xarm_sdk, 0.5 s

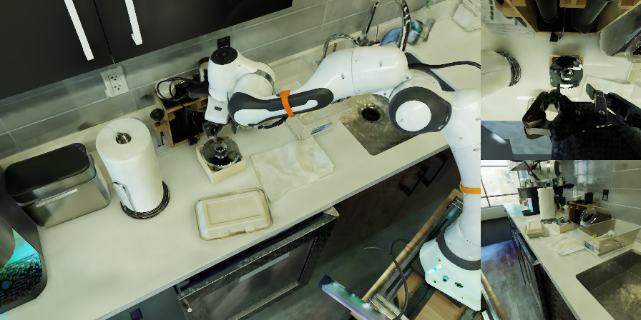R 725 227 176, 6 -2 -100, -26 -97 0, 67. Camera 106 758 1164, 42 -41 -81, -70 -72 0
arm.set_servo_cartesian([724.8, 226.7, 175.8, 179.9, -3.7, -14.9])
arm.set_gripper_position(641)

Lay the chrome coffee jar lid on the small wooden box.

finish()
